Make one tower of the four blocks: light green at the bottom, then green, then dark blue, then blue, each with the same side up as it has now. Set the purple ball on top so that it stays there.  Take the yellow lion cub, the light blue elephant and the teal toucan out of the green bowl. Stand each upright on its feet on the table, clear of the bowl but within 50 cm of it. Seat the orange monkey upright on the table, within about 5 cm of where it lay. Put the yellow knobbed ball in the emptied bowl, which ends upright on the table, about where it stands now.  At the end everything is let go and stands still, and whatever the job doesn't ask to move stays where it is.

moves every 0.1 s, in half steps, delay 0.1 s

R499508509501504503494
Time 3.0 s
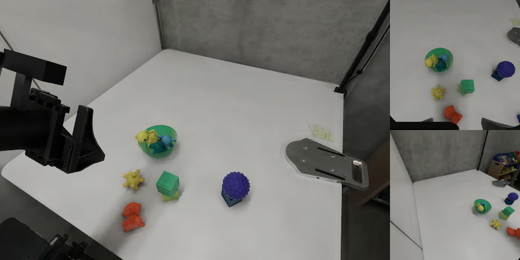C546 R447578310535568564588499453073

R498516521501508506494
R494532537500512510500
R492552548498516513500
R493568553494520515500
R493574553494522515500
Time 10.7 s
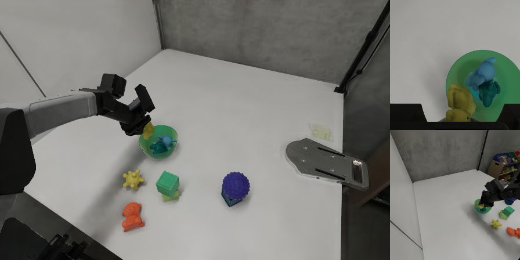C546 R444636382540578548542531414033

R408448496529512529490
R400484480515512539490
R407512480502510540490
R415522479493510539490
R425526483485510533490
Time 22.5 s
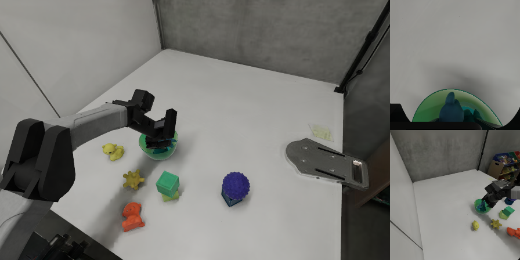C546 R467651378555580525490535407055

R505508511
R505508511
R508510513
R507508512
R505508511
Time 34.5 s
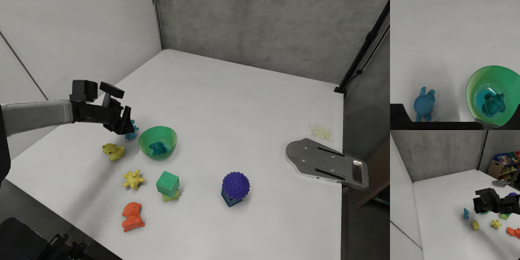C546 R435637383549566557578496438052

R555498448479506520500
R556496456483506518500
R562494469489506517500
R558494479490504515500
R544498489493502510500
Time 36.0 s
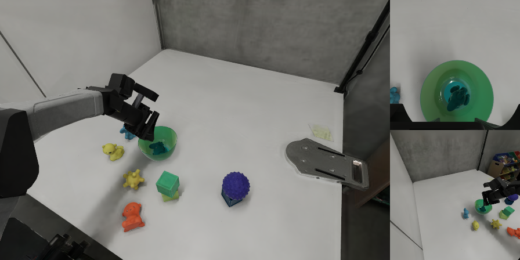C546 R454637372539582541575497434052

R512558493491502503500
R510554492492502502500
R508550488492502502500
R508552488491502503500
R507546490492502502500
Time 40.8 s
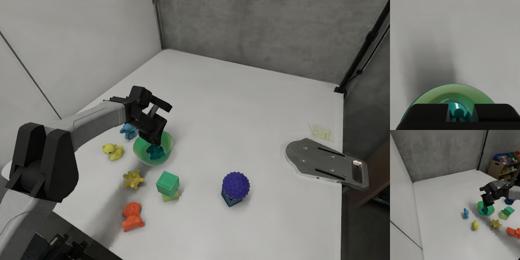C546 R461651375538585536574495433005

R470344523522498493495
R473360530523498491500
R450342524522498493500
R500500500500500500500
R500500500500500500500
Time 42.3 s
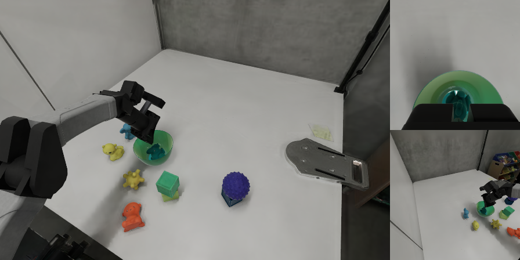C546 R455647373536587533576494435000

R504464512507500497500
R503476507
R502492501
hold
hold
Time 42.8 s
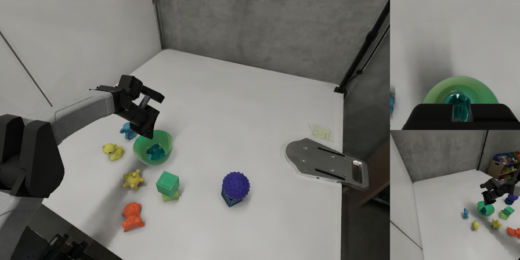C546 R456642375537585537576495435000

R496496492500496500540
R491490484502492501540
R484482467503486502540
R475476454502482504529
R469474438501480506512
R465474430501480506505
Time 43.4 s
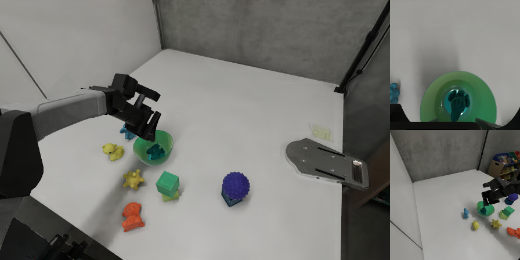C546 R453637371535584542579497439058

R474498446499484504500
R486524467497488505500
R497550486497492505500
R502566489492496504500
R503566495491498506500
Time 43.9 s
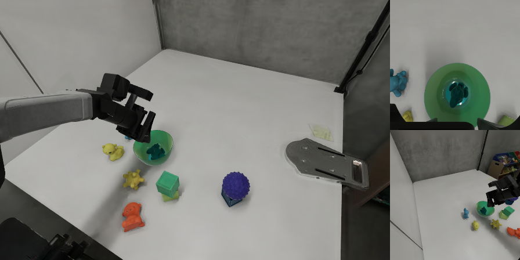C546 R451632366532581549584500445060

R502572494489498505500
R502574497489498505500
R503572499491498506500
R505566503492498504500
R506562506495500504500
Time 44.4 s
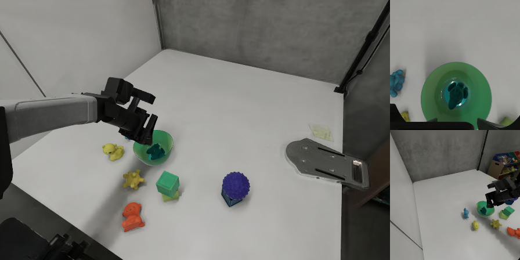C546 R452635366531582548584499446060

R506562506495500504500
R502560501492500504500
R501556498492500504500
R501554496492500504500
R500552493492500504500
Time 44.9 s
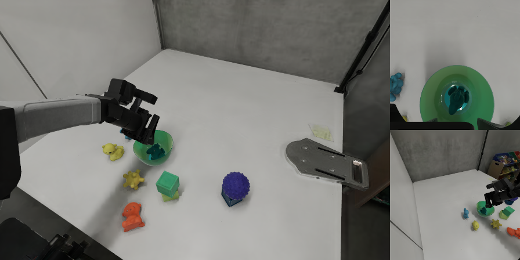C546 R453637368531582549584500446060

R498552492492500504500
R498554492492500504500
R498548492492500504500
R499532494
R500510500
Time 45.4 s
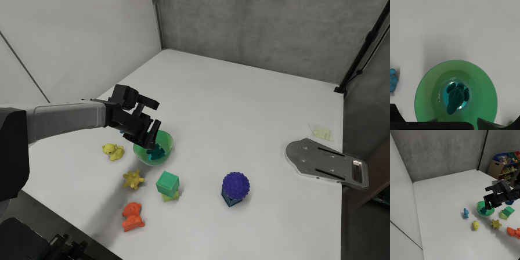C546 R453643367530584545584499446060

R499494504
R499492504
R501494503
R499496502
R499496502
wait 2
R504506505501498498500
R507516512502496497500
R514534519503496495500
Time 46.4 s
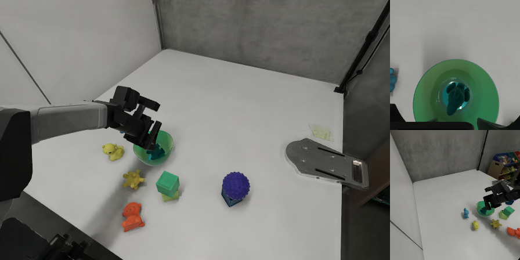C546 R453644367530583546584500446060

R517554521501494496500
R516566516496496499500
R517566511494496501500
R515552513
R515542513
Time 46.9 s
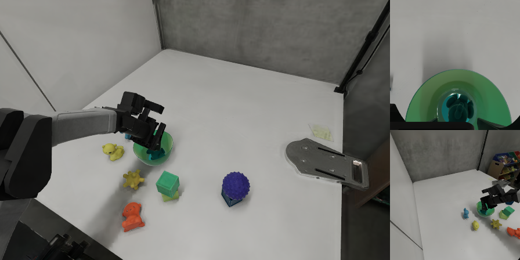C546 R456652373530582549585500448060

R511532512
R508528506
R504524498
R502520494
R501518491496500499493
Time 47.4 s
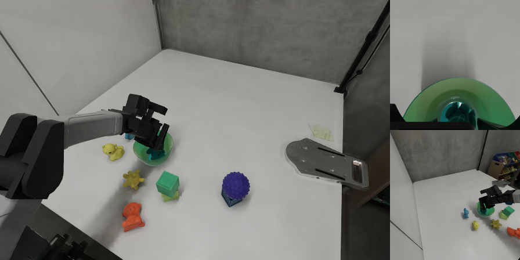C546 R458655376530581550585500448060

R500518493496500499493
R501518491496500499487
R500518493496500499487
R500516493496498499487
R501512496497498501487
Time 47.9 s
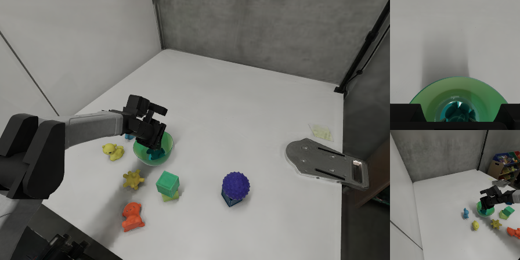C546 R458656375530582549586500448035

R499504497497500501487
R501500498500500500487
R500500500500500500487
R501500498500500500493
R501500498500500500487
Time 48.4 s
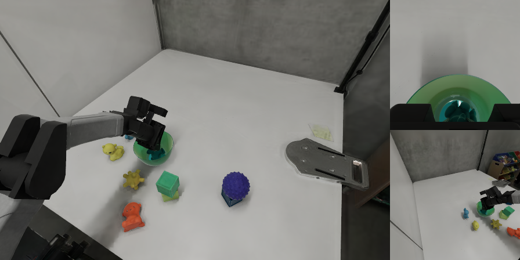C546 R457657375530582548586499449023

R501500498500500500493
R501500498500500500493
R503458509507500497493
R508414520512500496490
R508392517512500496490
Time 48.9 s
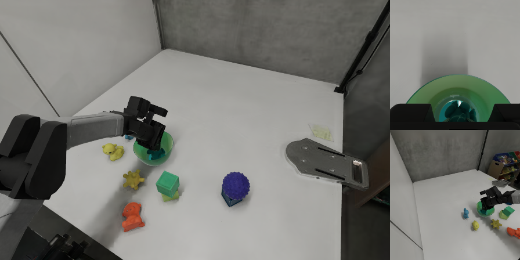C546 R458657375530582548586499449023

R506368516513500495490
R495336521516500494490
R495354525518500495490
R483348525519500493490
R454356517515500496490
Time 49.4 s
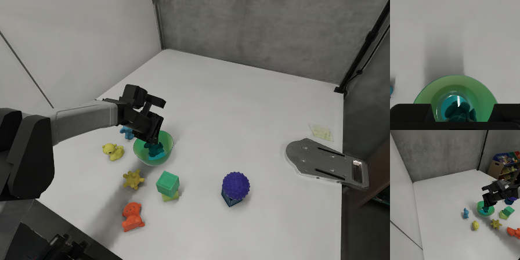C546 R457645373530583548586499449022

R431354506511500498490
R411362510514500497490
R404378510514500497490
R427412501509504497490
R430440489504506498490
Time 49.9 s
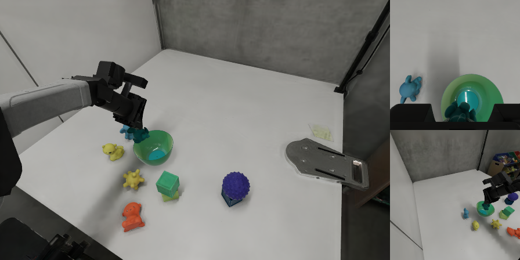C546 R445626375528581552587501451022

R427454480501506498490
R446458480501506498490
R434450487506504499490
R425444490507506500490
R414448488506506499490
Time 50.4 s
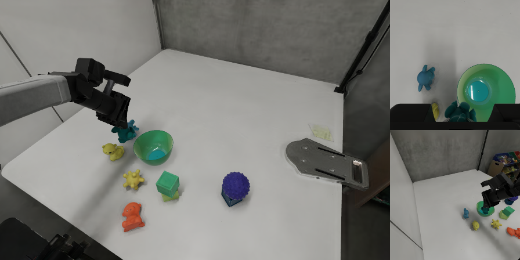C546 R433624373528582550587500451022

R403454490507504500490
R402466487507504500490
R406476485506506499490
R414486488506506499490
R419492488506508499490
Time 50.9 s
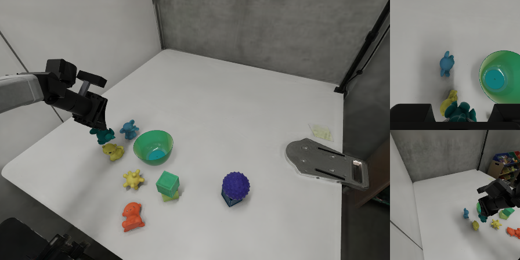C546 R415624372527583549588500453022

R423506489506508499490
R427518490506506499490
R434534487501506498490
R439550483497506498490
R444566484495506497490
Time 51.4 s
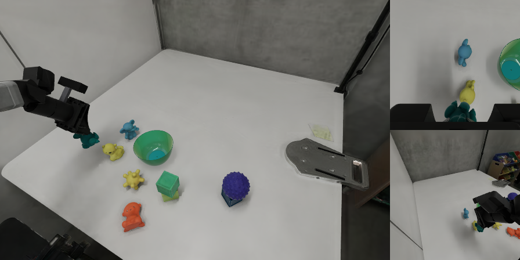C546 R400628371527582551588501453022

R447584479492506497490
R449592475491506496490
R454584479492504497490
R466560482497504498490
R477550484
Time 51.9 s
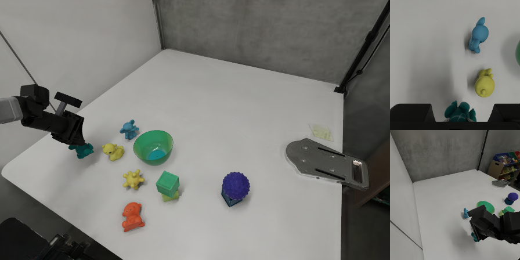C546 R391642370527583548588499452022

R483544486
R486544485
R483546482495504497490
R483540482495502497490
R486534485
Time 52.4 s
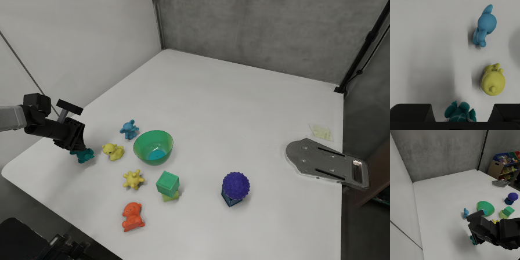C546 R389649369527583548587499451022

R489528488
R492526487
R491530484
R492532483
R493528481
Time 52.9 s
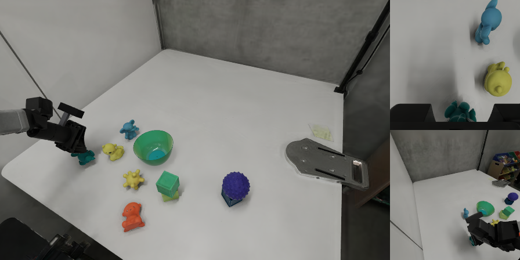C546 R388652370527583549587500451022

R493520481
R492514483
R491512484
R491512484
R491512484
R492510487
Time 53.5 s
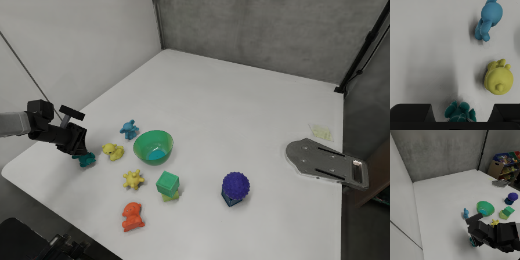C546 R388654369528583548587499451022

R494504494
hold
hold
hold
R501502503506504502490
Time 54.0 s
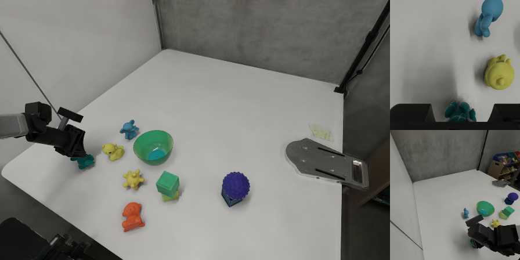C546 R387655368529583547587498451022

R499506504509506504490
R502508501509506504490
R501504503509506504490
R501500503508504503490
R501502503505504503490
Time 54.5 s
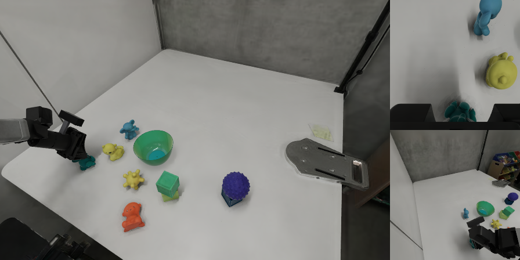C546 R387658368530581550586501449022

R501502503502504504490
hold
hold
hold
hold
